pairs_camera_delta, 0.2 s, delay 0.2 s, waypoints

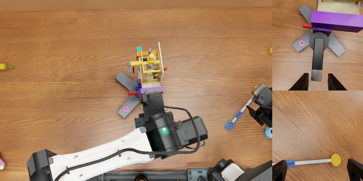R 421 32 800, -20 -36 91, 65 -74 -15, 77. L 41 77 697, -12 -24 96, 98 -18 7, 25. Camera 913, 0 -34 -94

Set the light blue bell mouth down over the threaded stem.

R: position x=+60 y=+38 z=+18 rotation rx=-12.1 ry=+3.3 rz=+5.7 grip=+1 | L: position x=-1 y=+0 z=+0 rotation rx=+0.4 ry=+0.5 rz=-0.2 grip=-1
